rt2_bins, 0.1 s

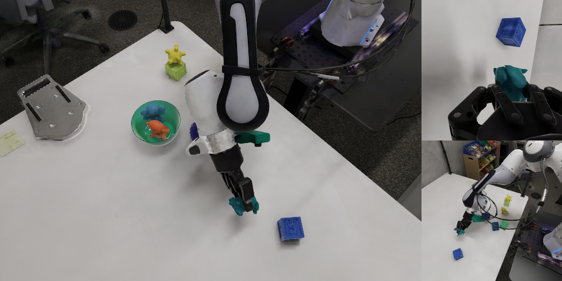R 625 163 101, 21 73 -66, 10 65 75, 40. Camera 805 234 826, -30 -33 -90, -73 69 -1

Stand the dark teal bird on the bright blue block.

0 126 133 129 127 117 137 254
